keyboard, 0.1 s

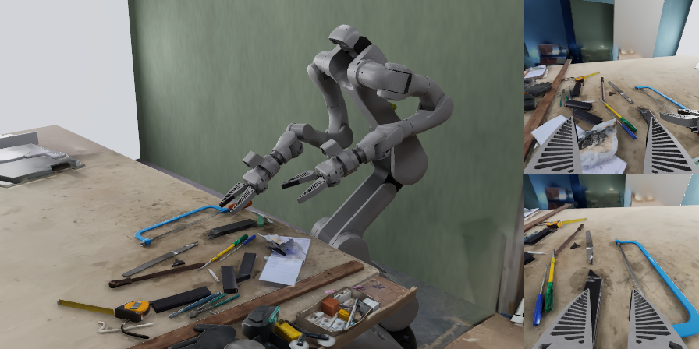R -119 767 1759, -68 56 -47, -57 0 82, 67. L 98 652 1613, -86 39 -33, -36 0 93, 119. Camera 835, 0 34 94, 100 0 0

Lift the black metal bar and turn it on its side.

R> d8 f2 s5 L> x1
